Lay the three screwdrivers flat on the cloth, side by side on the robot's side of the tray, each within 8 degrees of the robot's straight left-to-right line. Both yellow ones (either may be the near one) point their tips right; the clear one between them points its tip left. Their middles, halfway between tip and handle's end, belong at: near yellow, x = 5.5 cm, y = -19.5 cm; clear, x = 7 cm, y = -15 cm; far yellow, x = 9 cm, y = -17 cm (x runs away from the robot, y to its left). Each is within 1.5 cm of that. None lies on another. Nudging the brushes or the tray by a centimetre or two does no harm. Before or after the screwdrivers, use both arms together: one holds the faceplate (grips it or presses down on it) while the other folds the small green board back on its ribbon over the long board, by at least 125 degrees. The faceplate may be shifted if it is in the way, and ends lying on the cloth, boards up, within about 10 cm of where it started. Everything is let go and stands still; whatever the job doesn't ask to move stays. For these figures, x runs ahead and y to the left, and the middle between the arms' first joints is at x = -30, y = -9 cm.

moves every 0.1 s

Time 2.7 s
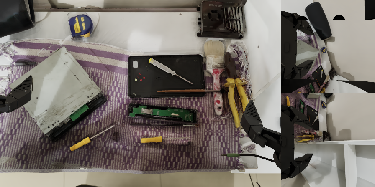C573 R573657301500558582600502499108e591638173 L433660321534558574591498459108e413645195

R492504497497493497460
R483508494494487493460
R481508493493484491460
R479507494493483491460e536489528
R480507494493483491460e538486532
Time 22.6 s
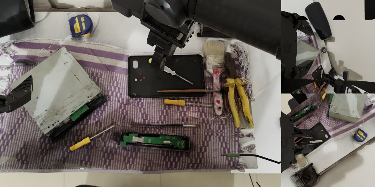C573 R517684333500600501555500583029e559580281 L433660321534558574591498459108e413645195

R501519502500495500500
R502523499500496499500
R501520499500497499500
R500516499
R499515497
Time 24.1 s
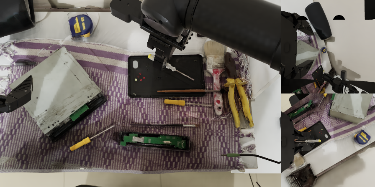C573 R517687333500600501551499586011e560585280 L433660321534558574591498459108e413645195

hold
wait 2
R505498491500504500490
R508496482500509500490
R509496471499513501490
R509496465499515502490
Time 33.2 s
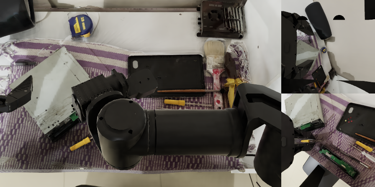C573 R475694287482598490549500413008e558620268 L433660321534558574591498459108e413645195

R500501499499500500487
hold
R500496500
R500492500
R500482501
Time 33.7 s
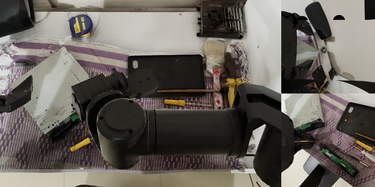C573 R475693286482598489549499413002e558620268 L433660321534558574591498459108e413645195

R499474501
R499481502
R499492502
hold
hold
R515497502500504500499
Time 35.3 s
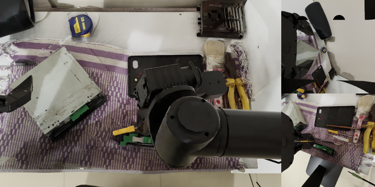C573 R504685291480598495523499403002e584617264 L433660321534558574591498459108e413645195

R523499503500506500499
R530500503500508500499
R538501505500510500499
R523501503500506501499
R523502503500507500499
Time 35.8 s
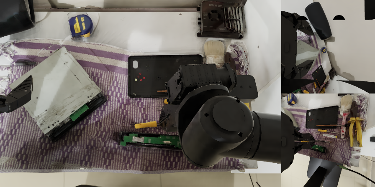C573 R518685293479598497511500401002e594617259 L433660321534558574591498459108e413645195

R529503503500509500499
R538504505500511500499
R524503502500506500499
R524503502500506500499
R527503503500507501499
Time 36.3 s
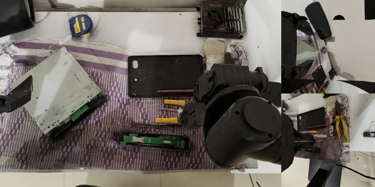C573 R532686295479598500498500400002e602618252 L433660321534558574591498459108e413645195

R531504504500508500499
R521503502500506500499
R515506501500504500499
R512508500500503500499
R511509500499503500499
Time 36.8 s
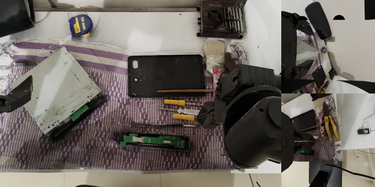C573 R541689296480598502489500401002e607618246 L433660321534558574591498459108e413645195

R508507500
R505507501
R502507500
R501508499e498508494
R500508499e497509494
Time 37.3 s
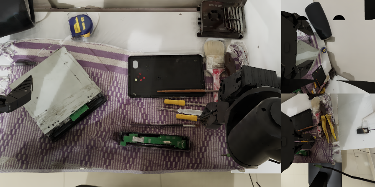C573 R543692296480598502488500401002e608620244 L433660321534558574591498459108e413645195

R499509499
R500506500
R500503500500501500514
R500501500500500500508
R500500500501500500506
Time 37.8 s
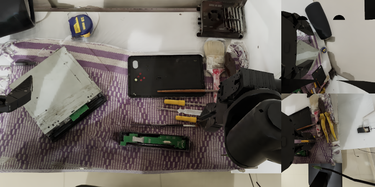C573 R543694296480598502487499401008e607622243 L433660321534558574591498459108e413645195

hold
hold
hold
hold
R500491500 L508503494498504503460
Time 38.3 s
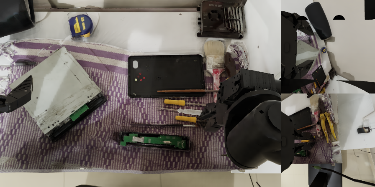C573 R543694296480598502487500401009e608622242 L433661321534559574591499459107e412644196

R500482500 L516505488496508507460
R497482500505493502491 L523507482495512509460
R496487498509487503491 L526507480494514510460
R496492493509485503495 L527509479493514510460
R495493493510485503500 L527507480494514510470
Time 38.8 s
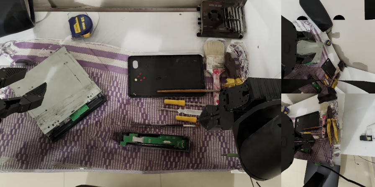C573 R541687295475596510504511401000e613618238 L444664312537571560580508441046e400639200

R495493493510485503500 L527508479494514510483
R495494491510485503500 L527507480495514511494
R496494492510485503500 L527506481495514510500
R496495491509484503500 L527506481494514510500
R496496492509485503500 L527506481494514510500e481485550
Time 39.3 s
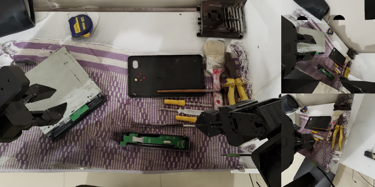C573 R538684292465592519529530409000e621613228 L457669301536584541562512422035e388632217

R495496491510485503500e512490477 L528505482495515510500
R495497491510485503500e511490478 L521505486496513512500
R495499490509485503500 L520505486495512513500e485450586
R496499491509485503500 L523505482494514515500e499452594
R496500492510485503500 L524505478493516516500e513455596
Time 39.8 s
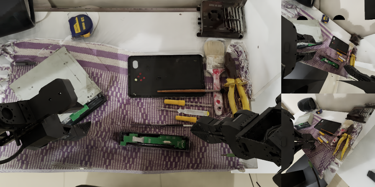C573 R534682289453585525550549428000e627607219 L471672293533590528542512410035e383620245

R497502491510485503500 L522507478492517518500e527461594
R496503490509485502500 L521510479492517519500e539467588
R496504490509485502500 L522514483493518519500e549471582
R495503491509486503500 L522516486493519519500e556472574
R499503493505492501500 L512512494496514515500e541475552
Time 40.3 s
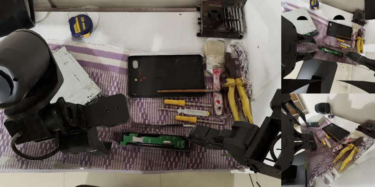C573 R532682285443578526562562452000e629602215 L482677284518598510518507402035e398611275

R499504494504492501500 L508511500498511512500e535480536
R496503494506490502500 L510511501497509509500
R498504495506491501500 L512510498496508507500
R499502497503495501500 L506506500499504504500
R499501497502496501500 L504505501499504503500
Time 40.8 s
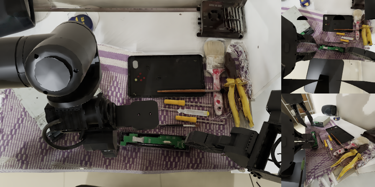C573 R530683283437574524566567466000e630601215 L487681283507600504504504400035e412604287

R499501497503496501500 L505506501498504503500e513490510
R499502497503496501500 L506505502499504503500
R499502497502496500500 L504505502499503503500
R499502497502496500500 L503505500498503503500
R498501498503496501500 L504505501499503503500e512488508
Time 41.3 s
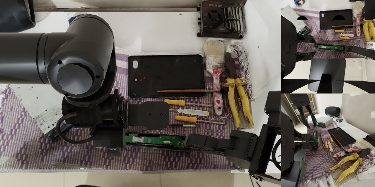C573 R529683281435572523567569474000e630601214 L489684283502600501498501400035e418602291

R498501498503496501500 L504505501499504503500e512487508
R499501498501497500500 L502503502500503502500
hold
hold
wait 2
R498503500500500500504 L500502500
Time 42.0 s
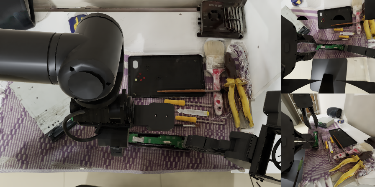C573 R529683281434571522568570477000e630601215 L490685284500600500495500400035e421598293

R497505500 L500504500
R497505501 L500505499
R497506500 L500506497e501486503
R497506501 L500506497e502482505
R496506500 L497504500
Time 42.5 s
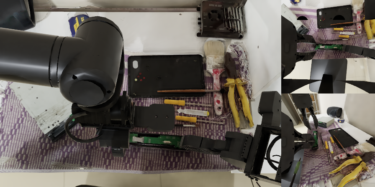C573 R527686282434571522568570478000e629604216 L490688284500600501495501400035e421595293

R496506501 L498505499
R496506500 L500505498
R497506500 L500506497e503485504
R497506500 L500506497e504481504
R497507500 L496505501
